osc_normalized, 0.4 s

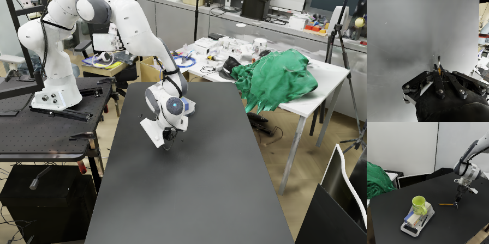R 446 -93 29, -20 56 -81, -56 61 56, 8. Camera 517 -1199 876, 3 82 -58, 100 -3 0

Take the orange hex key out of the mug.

[0.001, 0.001, 0.001, 0.002, 0.004, -0.005, 1.00]
